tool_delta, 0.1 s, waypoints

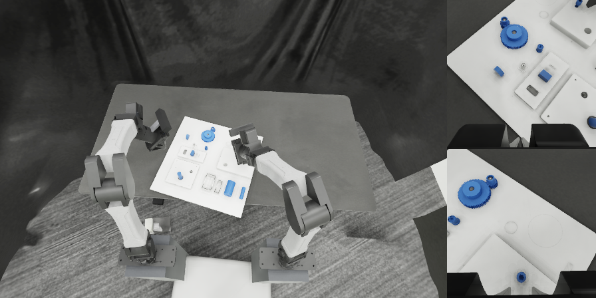R 85 918 471, -23 78 58, 93 0 37, 27. L -241 889 502, 56 79 23, 41 -3 -91, 2. Camera 961, 1 87 49, 100 -1 0

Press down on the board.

R528491476500506500499 L519480530504491497501
